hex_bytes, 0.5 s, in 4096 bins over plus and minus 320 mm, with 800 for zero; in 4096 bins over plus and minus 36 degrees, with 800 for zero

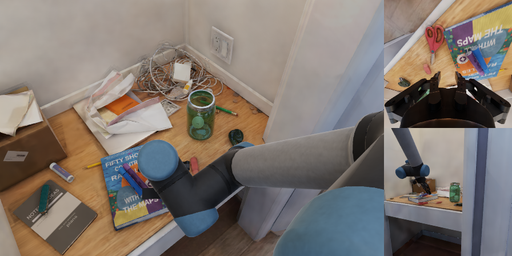R -76 674 416, -4 88 47, -100 -2 -4, 40. Camera 759, 0 76 64, 100 0 0

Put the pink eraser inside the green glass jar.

7F270A82A84A74882386E
